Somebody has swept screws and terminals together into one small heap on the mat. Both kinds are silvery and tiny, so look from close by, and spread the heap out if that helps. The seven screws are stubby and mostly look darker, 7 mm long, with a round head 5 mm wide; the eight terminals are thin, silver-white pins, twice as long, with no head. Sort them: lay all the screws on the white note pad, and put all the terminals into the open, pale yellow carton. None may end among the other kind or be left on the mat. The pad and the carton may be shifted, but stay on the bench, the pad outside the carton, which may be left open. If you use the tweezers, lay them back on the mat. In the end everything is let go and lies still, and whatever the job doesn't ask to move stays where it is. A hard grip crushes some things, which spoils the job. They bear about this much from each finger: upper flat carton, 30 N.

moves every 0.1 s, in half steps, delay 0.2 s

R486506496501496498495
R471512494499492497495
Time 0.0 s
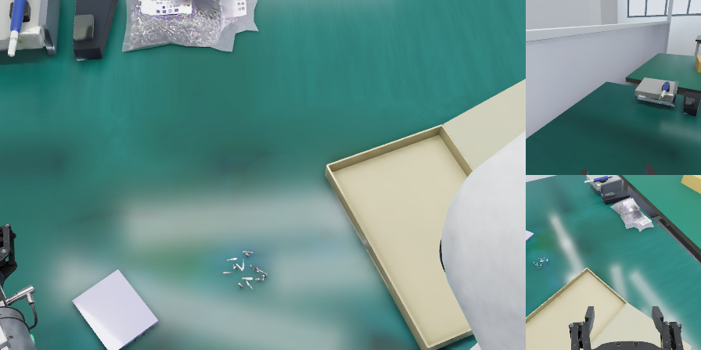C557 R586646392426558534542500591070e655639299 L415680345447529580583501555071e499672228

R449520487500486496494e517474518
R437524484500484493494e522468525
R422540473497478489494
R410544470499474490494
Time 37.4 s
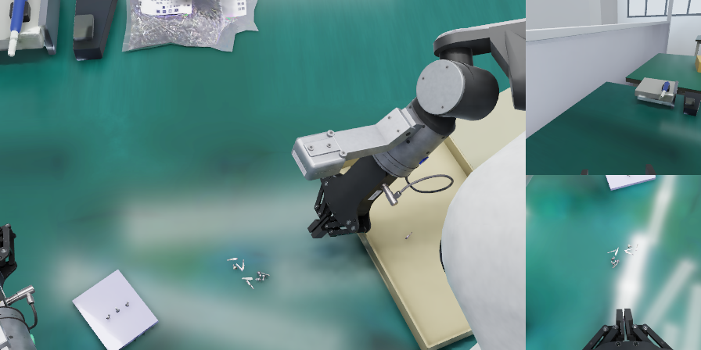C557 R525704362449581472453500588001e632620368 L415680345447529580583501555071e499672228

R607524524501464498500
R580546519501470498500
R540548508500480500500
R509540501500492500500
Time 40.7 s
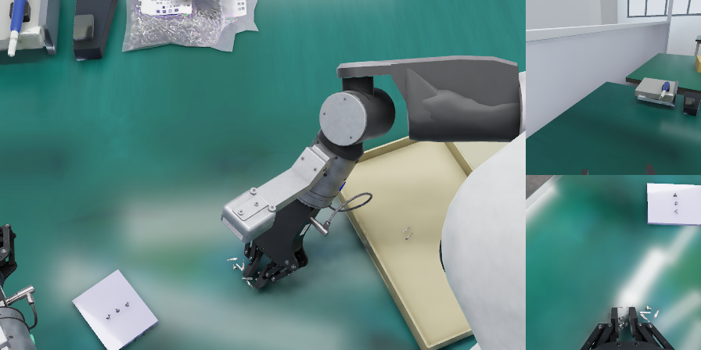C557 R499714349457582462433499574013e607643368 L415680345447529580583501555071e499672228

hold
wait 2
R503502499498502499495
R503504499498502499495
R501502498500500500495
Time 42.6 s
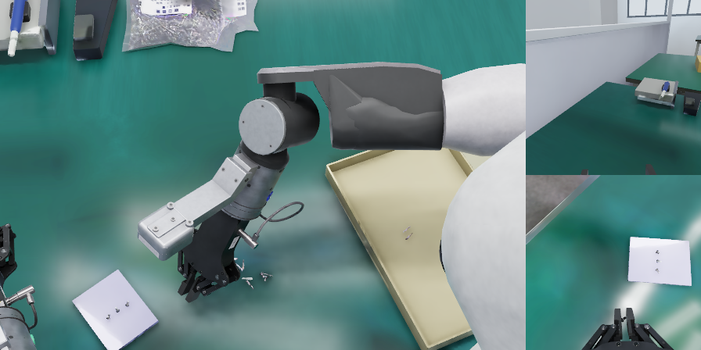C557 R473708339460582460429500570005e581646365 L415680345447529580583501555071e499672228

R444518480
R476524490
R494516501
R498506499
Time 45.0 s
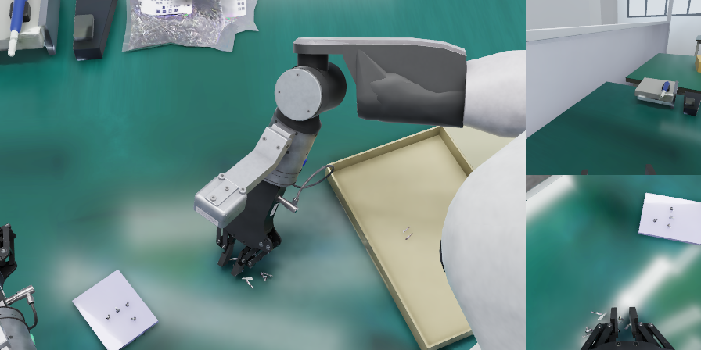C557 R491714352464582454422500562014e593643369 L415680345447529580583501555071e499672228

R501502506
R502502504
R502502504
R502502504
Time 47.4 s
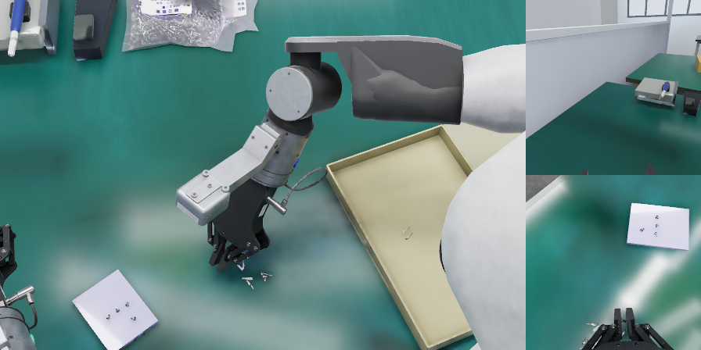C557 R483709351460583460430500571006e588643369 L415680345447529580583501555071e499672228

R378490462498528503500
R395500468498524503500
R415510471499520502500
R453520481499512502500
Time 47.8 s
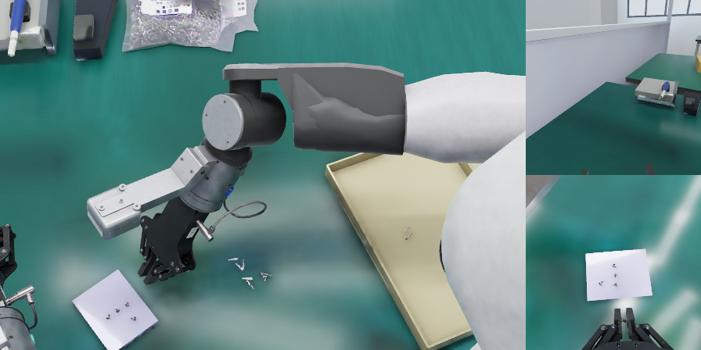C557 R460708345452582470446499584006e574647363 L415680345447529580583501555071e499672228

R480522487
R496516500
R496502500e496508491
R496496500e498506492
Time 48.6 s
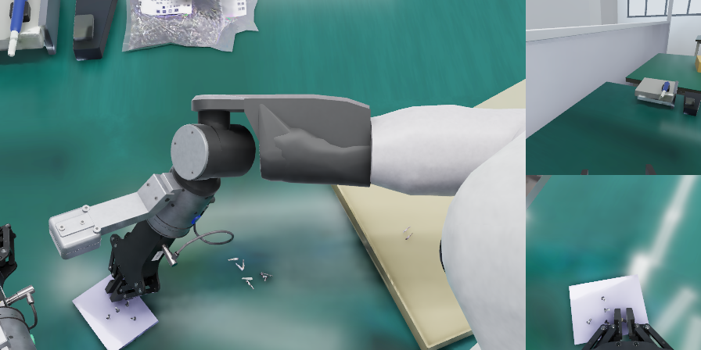C557 R455713343450582472450500587006e568650357 L415680345447529580583501555071e499672228

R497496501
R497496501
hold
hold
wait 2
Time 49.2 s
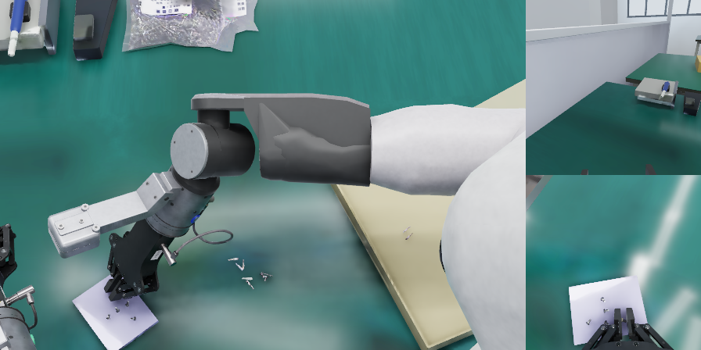C557 R454712343450582472450499587006e568650357 L415680345447529580583501555071e499672228

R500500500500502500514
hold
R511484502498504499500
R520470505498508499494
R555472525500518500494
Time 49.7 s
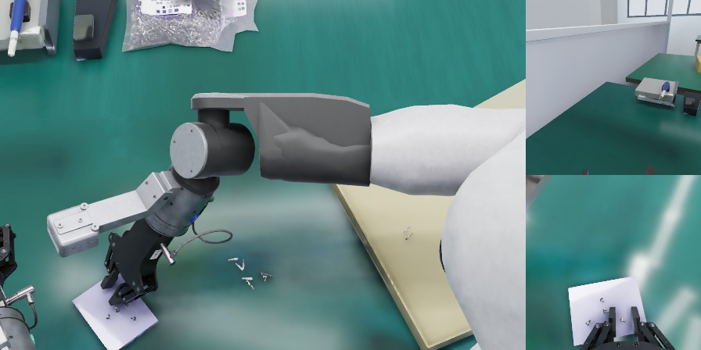C557 R455711343450582472452500588019e570651357 L415680345447529580583501555071e499672228

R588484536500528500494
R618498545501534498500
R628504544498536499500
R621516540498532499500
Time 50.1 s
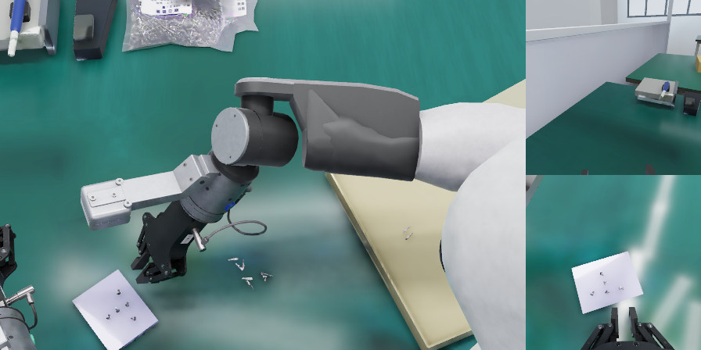C557 R469706350445582482468499595011e585654357 L415680345447529580583501555071e499672228

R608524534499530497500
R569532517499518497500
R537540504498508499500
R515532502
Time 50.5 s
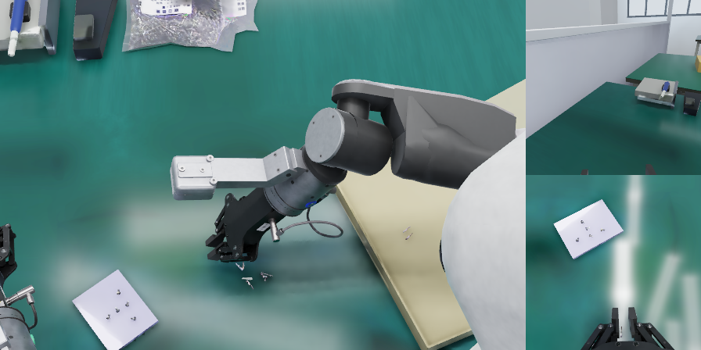C557 R489709357443582493487500599011e604659353 L415680345447529580583501555071e499672228

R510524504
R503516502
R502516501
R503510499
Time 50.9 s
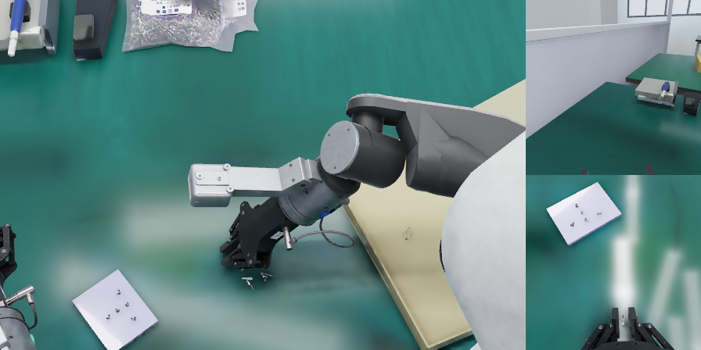C557 R490713357443582493488500599011e607660350 L415680345447529580583501555071e499672228

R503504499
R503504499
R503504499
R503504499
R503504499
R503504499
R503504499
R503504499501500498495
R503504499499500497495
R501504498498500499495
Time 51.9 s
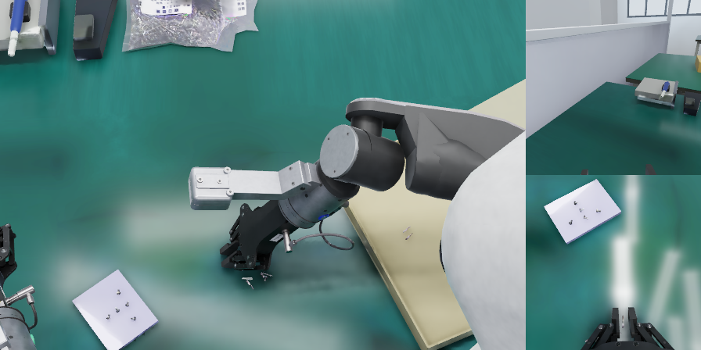C557 R490714357443582494489499599007e607660350 L415680345447529580583501555071e499672228

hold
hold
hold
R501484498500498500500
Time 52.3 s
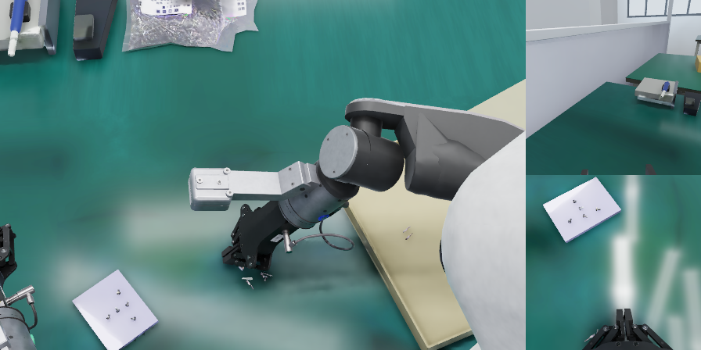C557 R490715357443582494489500599001e608659351 L415680345447529580583501555071e499672228

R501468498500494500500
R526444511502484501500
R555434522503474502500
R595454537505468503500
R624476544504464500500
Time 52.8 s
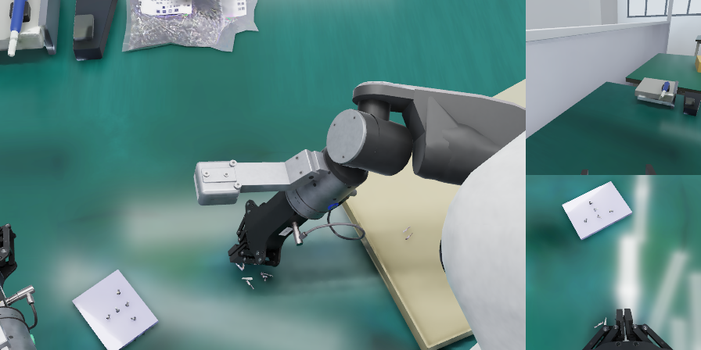C557 R496707356445582485477502597001e614653355 L415680345447529580583501555071e499672228

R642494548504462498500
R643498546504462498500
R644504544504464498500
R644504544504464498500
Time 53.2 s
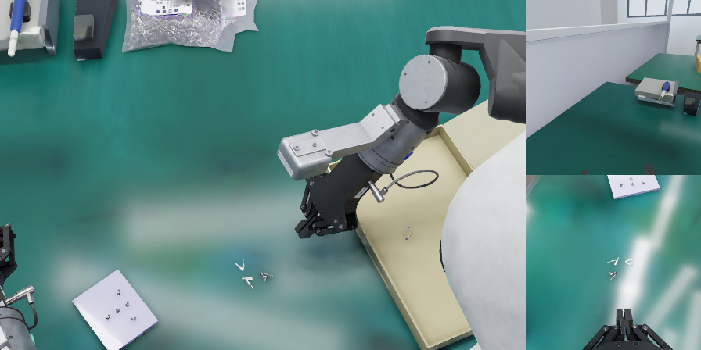C557 R522703362450581470450501586001e630635361 L415680345447529580583501555071e499672228

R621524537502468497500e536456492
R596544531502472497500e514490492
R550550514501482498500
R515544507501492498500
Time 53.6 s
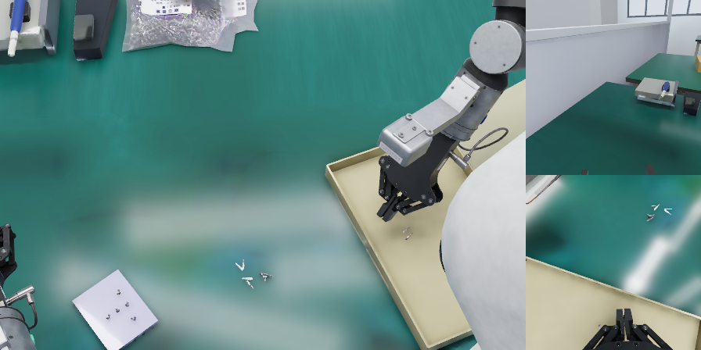C557 R546708369459582459430500571001e639625361 L415680345447529580583501555071e499672228

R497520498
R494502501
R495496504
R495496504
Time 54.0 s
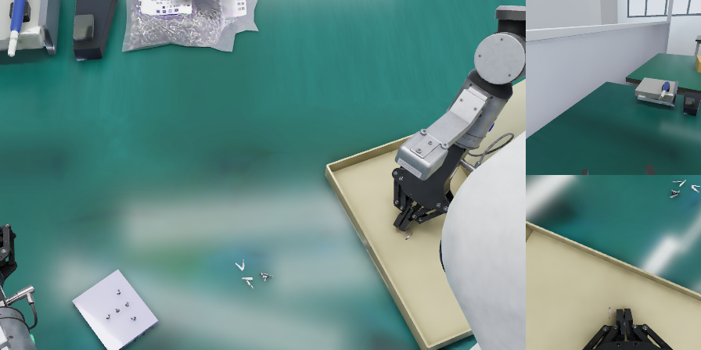C557 R549713369462582458427501569001e638627361 L415680345447529580583501555071e499672228

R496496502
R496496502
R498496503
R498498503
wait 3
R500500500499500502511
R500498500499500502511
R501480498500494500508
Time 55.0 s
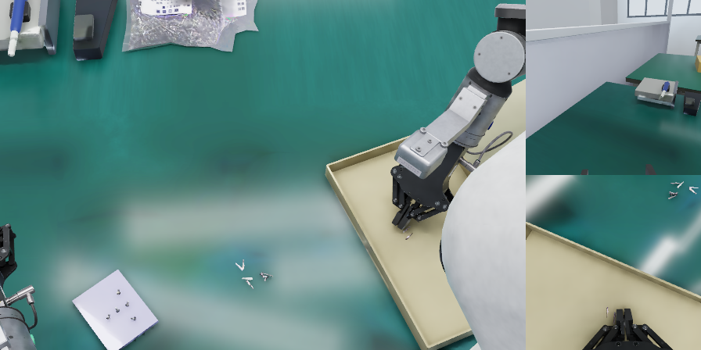C557 R548713369461582458427500568003e638627361 L415680345447529580583501555071e499672228

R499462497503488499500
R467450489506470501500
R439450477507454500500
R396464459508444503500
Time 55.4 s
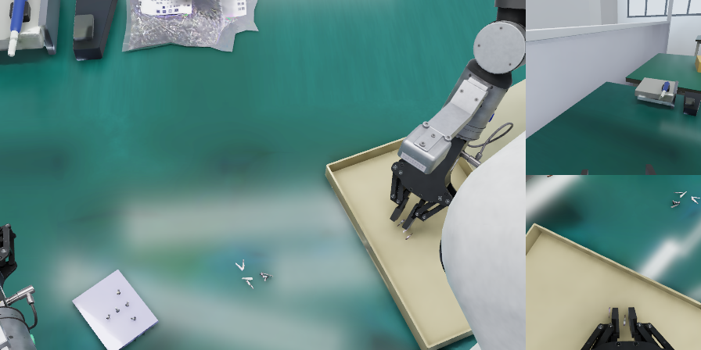C557 R548708368468583455420501560011e633628363 L415680345447529580583501555071e499672228

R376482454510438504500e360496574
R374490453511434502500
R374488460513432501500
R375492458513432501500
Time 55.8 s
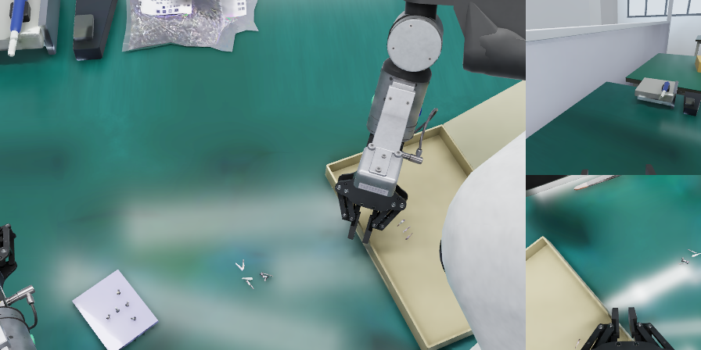C557 R528705358488585449402499522011e610630372 L415680345447529580583501555071e499672228

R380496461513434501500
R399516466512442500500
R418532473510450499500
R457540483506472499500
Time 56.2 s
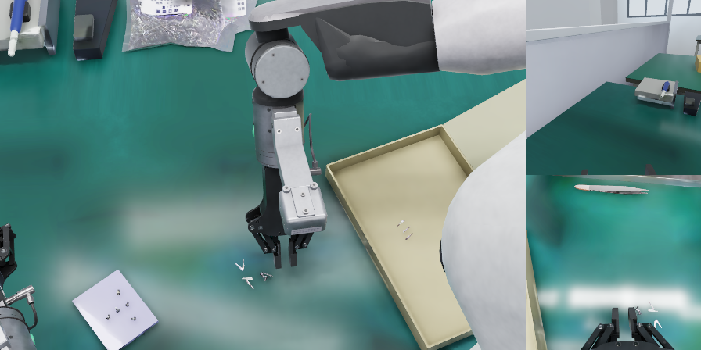C557 R505705349510589455403498476011e577623376 L415680345447529580583501555071e499672228

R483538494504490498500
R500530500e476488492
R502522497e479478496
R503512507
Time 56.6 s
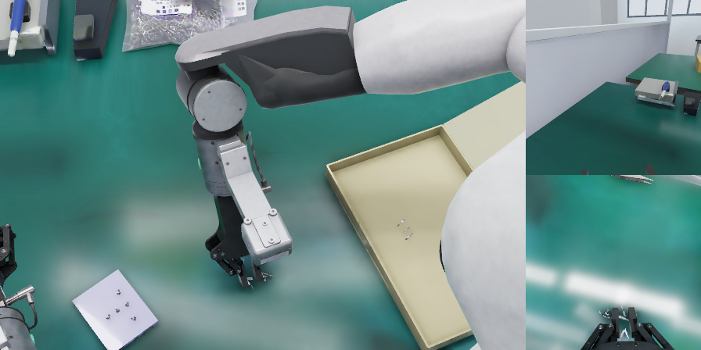C557 R499713346516589458407500464011e561621372 L415680345447529580583501555071e499672228

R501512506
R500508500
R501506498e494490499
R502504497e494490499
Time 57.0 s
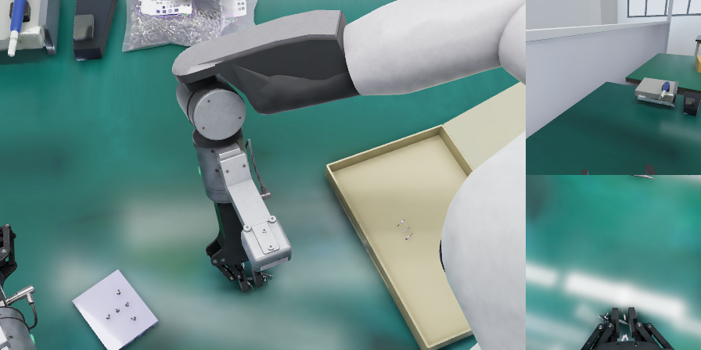C557 R499715347516590460407500464011e559619371 L415680345447529580583501555071e499672228

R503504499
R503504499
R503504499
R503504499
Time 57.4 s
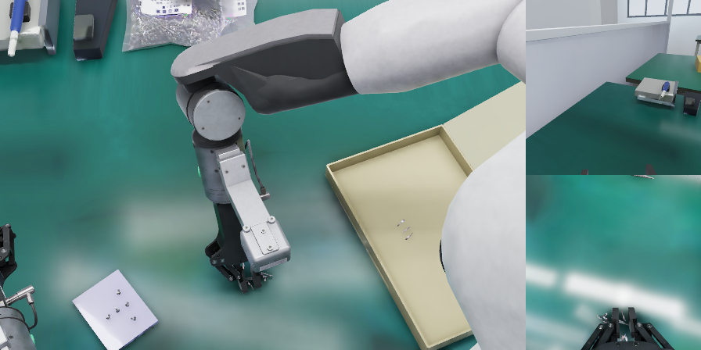C557 R499715347516590459407500464010e558618371 L415680345447529580583501555071e499672228

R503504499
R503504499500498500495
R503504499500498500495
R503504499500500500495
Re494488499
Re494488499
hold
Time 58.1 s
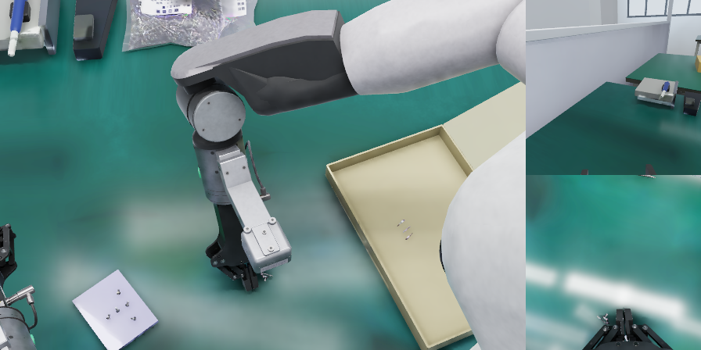C557 R499715347516590459407500464001e558618371 L415680345447529580583501555071e499672228

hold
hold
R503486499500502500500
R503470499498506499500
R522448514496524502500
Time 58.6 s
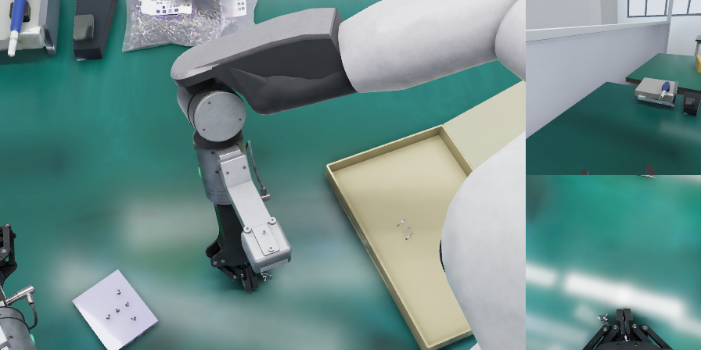C557 R499715347516590459407500464001e560615372 L415680345447529580583501555071e499672228

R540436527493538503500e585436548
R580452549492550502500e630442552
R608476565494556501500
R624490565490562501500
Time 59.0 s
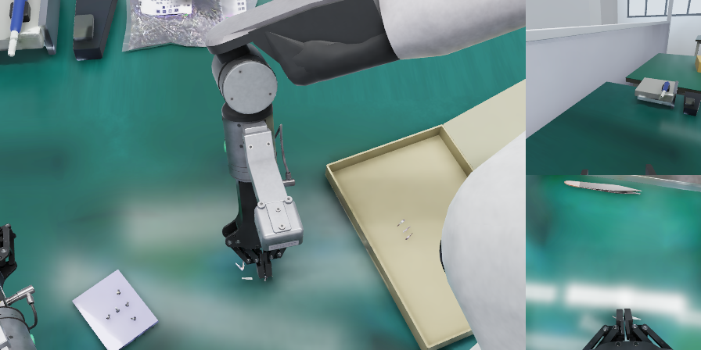C557 R507705350504588453401498487001e575609378 L415680345447529580583501555071e499672228

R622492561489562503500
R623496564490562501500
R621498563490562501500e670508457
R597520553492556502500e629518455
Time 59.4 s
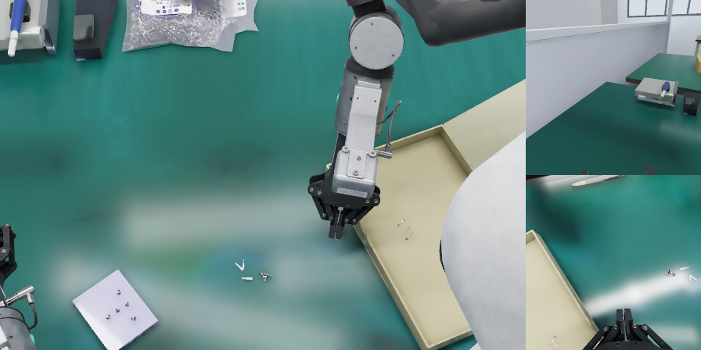C557 R532704363482585450405498531001e607605380 L415680345447529580583501555071e499672228

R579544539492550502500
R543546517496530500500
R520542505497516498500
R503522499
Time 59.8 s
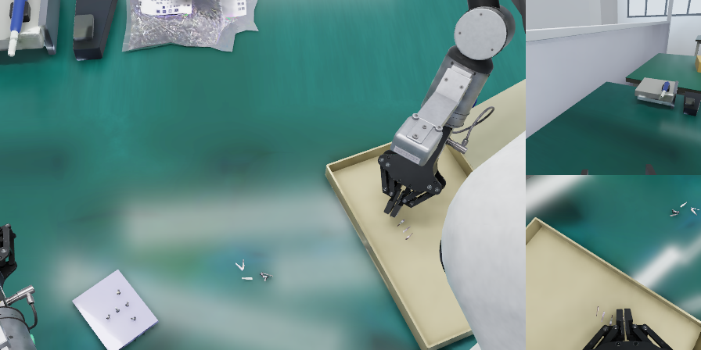C557 R547710372465582455420499560001e626607374 L415680345447529580583501555071e499672228

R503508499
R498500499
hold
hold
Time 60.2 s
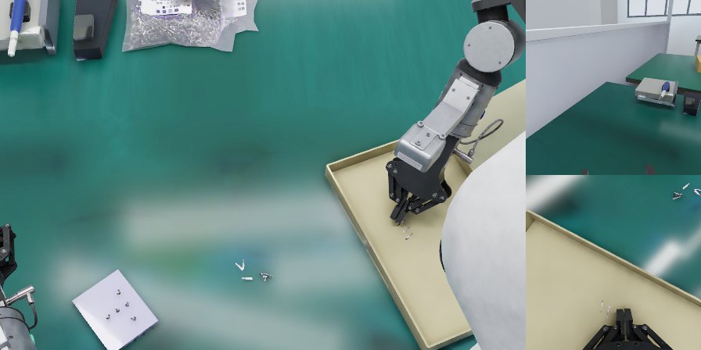C557 R548713372465582455422500562001e627608374 L415680345447529580583501555071e499672228

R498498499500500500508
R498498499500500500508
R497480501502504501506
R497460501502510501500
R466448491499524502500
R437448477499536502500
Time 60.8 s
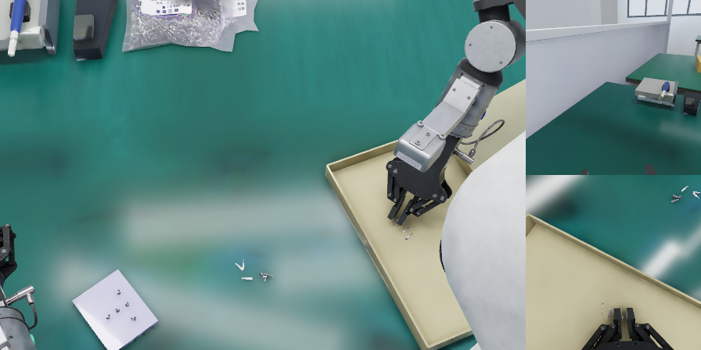C557 R547710371463582456424500565007e628607373 L415680345447529580583501555071e499672228

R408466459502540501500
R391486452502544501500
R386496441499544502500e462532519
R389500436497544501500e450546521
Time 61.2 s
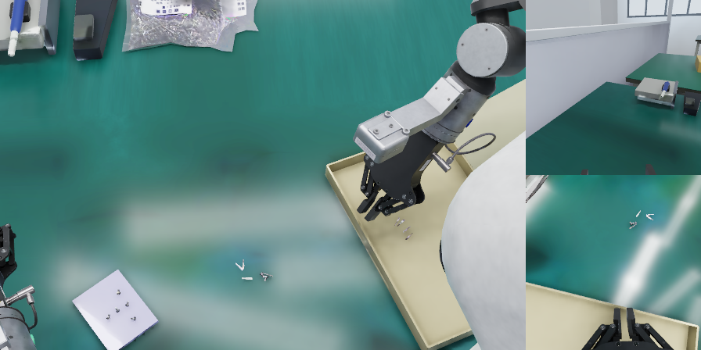C557 R529703366451582471449499586007e629608372 L415680345447529580583501555071e499672228

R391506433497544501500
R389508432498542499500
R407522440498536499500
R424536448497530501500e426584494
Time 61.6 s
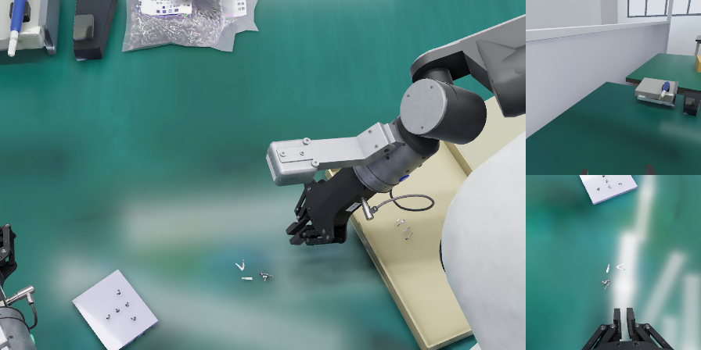C557 R506704357444582491483499598007e617617376 L415680345447529580583501555071e499672228

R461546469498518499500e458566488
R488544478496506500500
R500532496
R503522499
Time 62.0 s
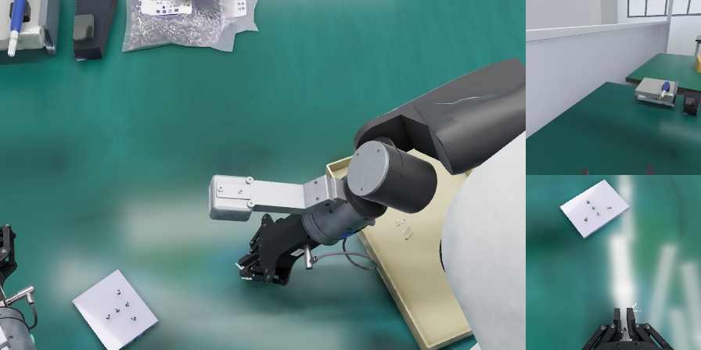C557 R496711350442582498497500600007e606627376 L415680345447529580583501555071e499672228

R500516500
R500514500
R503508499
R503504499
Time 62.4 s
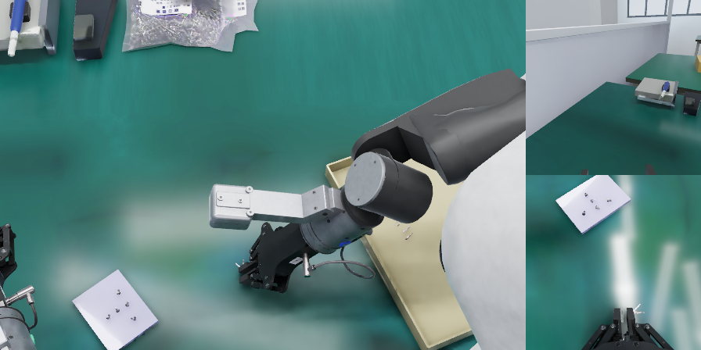C557 R496714350442582498497500600007e605629376 L415680345447529580583501555071e499672228

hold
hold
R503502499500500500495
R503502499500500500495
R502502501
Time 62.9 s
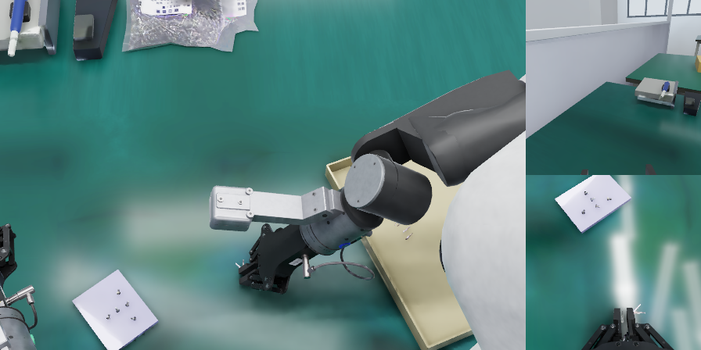C557 R496715350442582498497501600002e605629376 L415680345447529580583501555071e499672228

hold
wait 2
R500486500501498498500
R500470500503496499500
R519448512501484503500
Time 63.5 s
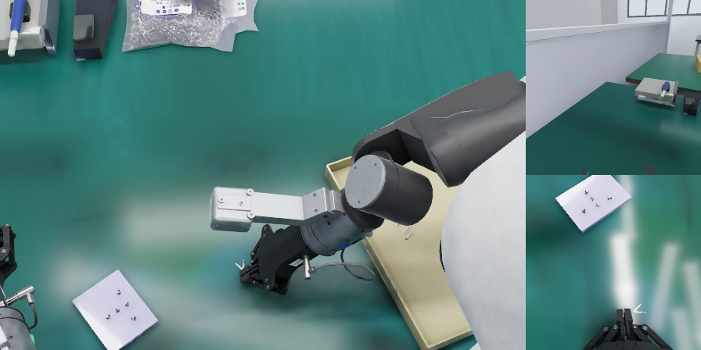C557 R497714350443582498496500600001e607628376 L415680345447529580583501555071e499672228

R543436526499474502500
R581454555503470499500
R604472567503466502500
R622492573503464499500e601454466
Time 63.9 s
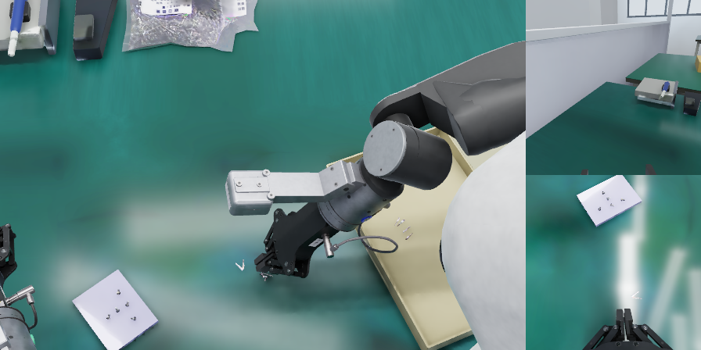C557 R505705353444582486478501597001e616620375 L415680345447529580583501555071e499672228

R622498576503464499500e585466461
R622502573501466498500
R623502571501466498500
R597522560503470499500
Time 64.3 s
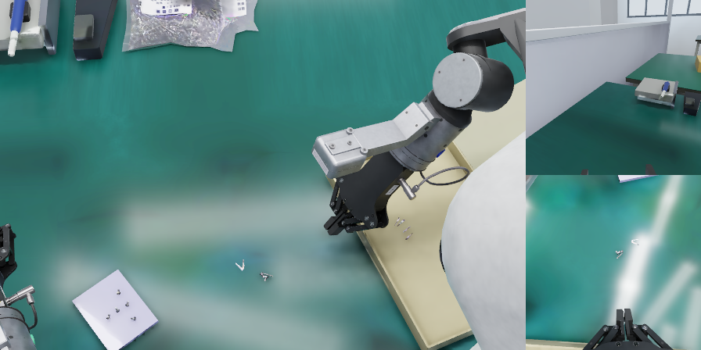C557 R530704365450581470450501586001e631612371 L415680345447529580583501555071e499672228

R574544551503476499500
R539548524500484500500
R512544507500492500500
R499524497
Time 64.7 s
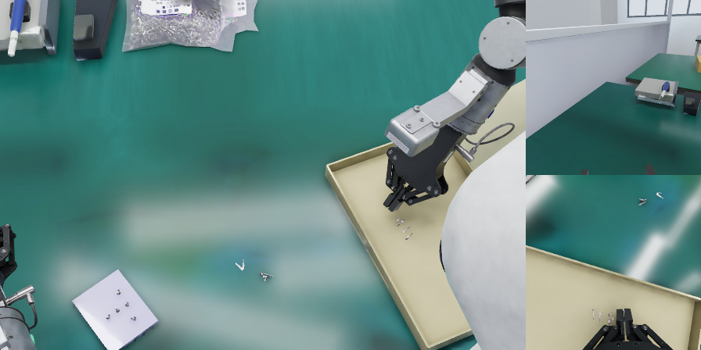C557 R546710374456582463435499576001e635610369 L415680345447529580583501555071e499672228

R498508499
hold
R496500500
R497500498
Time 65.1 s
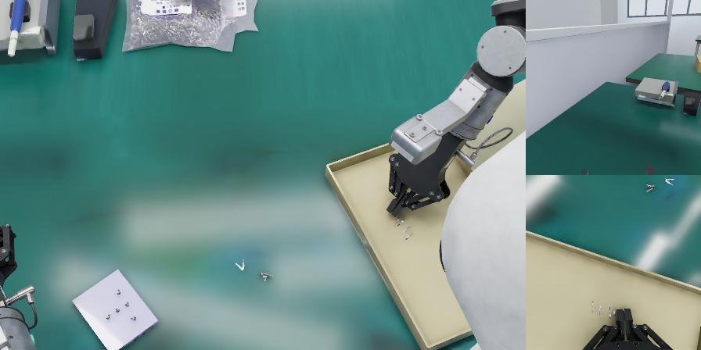C557 R547713374457582462433500575001e633611370 L415680345447529580583501555071e499672228

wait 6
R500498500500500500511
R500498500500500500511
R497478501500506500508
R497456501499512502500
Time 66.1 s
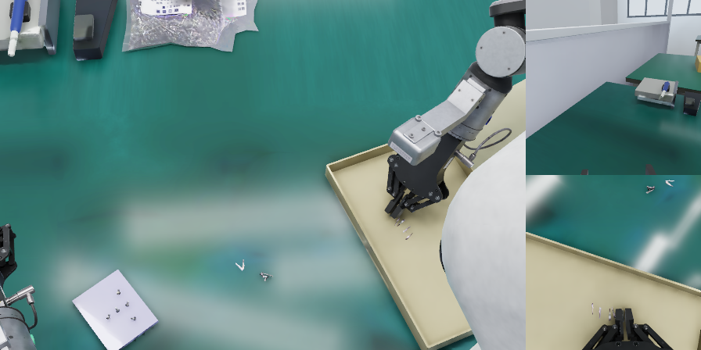C557 R546713374457582462433499574010e634611369 L415680345447529580583501555071e499672228

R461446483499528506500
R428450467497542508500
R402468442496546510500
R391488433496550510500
